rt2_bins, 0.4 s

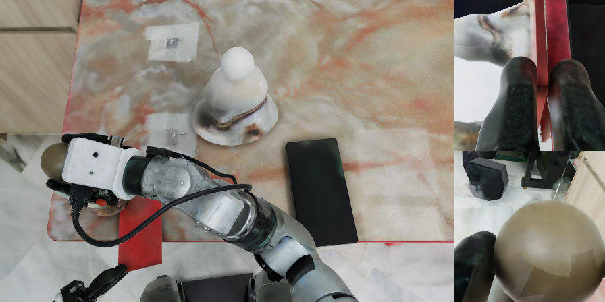R 287 160 561, 36 91 -22, 93 -32 20, 51. L 161 148 335, 47 -88 -3, -3 2 -100, 4. Camera 100 -35 1041, 34 -4 -94, -13 -99 -1

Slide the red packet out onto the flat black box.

0 128 127 118 128 128 128 222 131 92 136 126 128 121 255
